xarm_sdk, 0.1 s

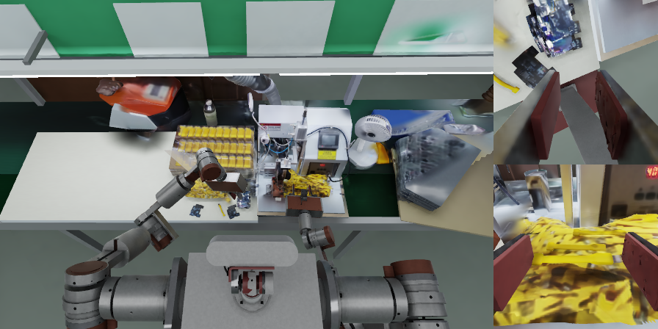R 518 -225 64, 93 -6 -36, -6 -100 -1, 66. L 445 64 132, -10 -35 -93, -24 -90 36, 23. Camera -91 -1 1302, 51 2 -86, 1 -100 -2
right.set_servo_cartesian([517.5, -225.2, 64.3, -178.6, -68.6, -4.9])
right.set_gripper_position(664)
left.set_servo_cartesian([444.7, 63.6, 132.1, 158.6, 0.4, -15.2])
left.set_gripper_position(236)

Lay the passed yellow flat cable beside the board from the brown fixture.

right.set_servo_cartesian([483.4, -213.0, 72.4, -179.4, -68.7, -4.0])
right.set_gripper_position(571)
left.set_servo_cartesian([444.7, 63.8, 132.1, 158.6, 0.4, -15.2])
left.set_gripper_position(240)
